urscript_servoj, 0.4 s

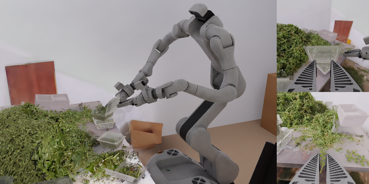R joints -46 -65 -51 -110 68 1 -36, 552 -273 23, 82 4 -57, 5 -100 0, 20. L joints 61 20 6 -126 -4 42 -38, 527 27 176, 62 -66 -43, -73 -68 1, 45. Camera 1027 1683 884, -32 -88 -34, -94 35 0
servoj([-0.7962, -1.1420, -0.8890, -1.9225, 1.1851, 0.0146, -0.6216]) # right
rq_move(213) # right
servoj([1.0675, 0.3560, 0.0982, -2.1959, -0.0629, 0.7377, -0.6691]) # left
rq_move(160) # left

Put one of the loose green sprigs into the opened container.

servoj([-0.7953, -1.1932, -0.8661, -1.9937, 1.2222, -0.0069, -0.6508]) # right
rq_move(218) # right
rq_move(159) # left
